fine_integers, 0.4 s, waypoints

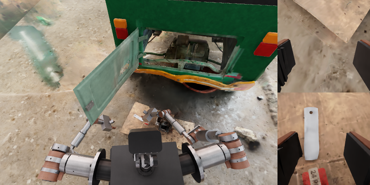R 513 -41 102, 38 49 -78, 77 -64 -3, 44. L 423 262 116, 10 -59 -80, -96 -27 8, 59. Camera -132 20 1477, 56 -1 -83, -6 -100 -2
51338,-4055,10221,-24574,-11465,-8384,4406,42266,26198,11557,21168,-15628,6229,5876

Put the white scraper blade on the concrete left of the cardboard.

50139,-2967,7003,-24221,-11909,-7999,4242,41926,16700,10352,18683,-17568,5960,5140
